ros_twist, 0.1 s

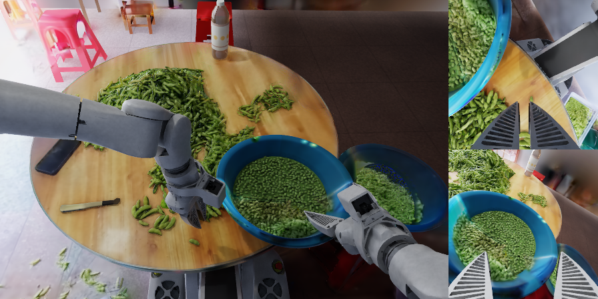R 363 -259 231, 76 2 -65, 34 -86 37, 119. L 375 57 115, -5 -14 -99, -89 46 -2, 16. Camera 37 20 825, 63 -4 -77, -3 -100 3

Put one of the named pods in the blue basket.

right_twist: {linear: {x: 0.000, y: 0.000, z: 0.000}, angular: {x: 0.00, y: 0.00, z: 0.00}}
right_gripper: {position: 0.119}
left_twist: {linear: {x: -0.025, y: 0.029, z: -0.112}, angular: {x: -0.03, y: 0.09, z: 0.14}}
left_gripper: {position: 0.017}
